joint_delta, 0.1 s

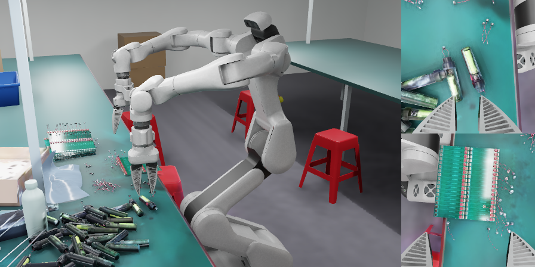R joints 17 -79 -95 -110 9 -25 78, 321 -329 130, -1 14 -99, 100 8 0, 119. L joints -28 48 113 -101 -20 42 -65, 377 212 91, 0 0 -100, -99 11 0, 36. Base. Camera 692 1630 830, -33 -88 -34, -94 35 0

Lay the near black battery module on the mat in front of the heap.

L507491487489475556525501
